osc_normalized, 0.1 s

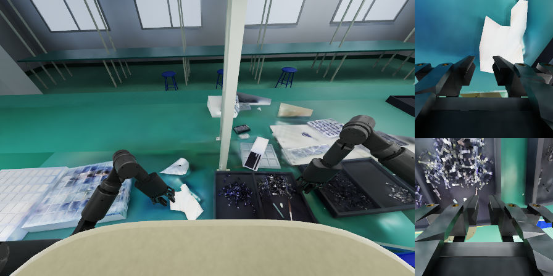R 420 -429 116, 0 0 -100, -14 -99 0, 17. L 406 207 46, -4 -28 -96, 27 -93 26, 31. Base. Camera 113 -1 746, 73 2 -68, 0 -100 -3

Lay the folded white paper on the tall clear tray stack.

[0.000, 0.000, 0.000, 0.000, 0.000, 0.000, 0.50, -0.005, 0.003, -0.031, 0.000, 0.000, 0.000, 0.20, 0.000, 0.000, 0.000]
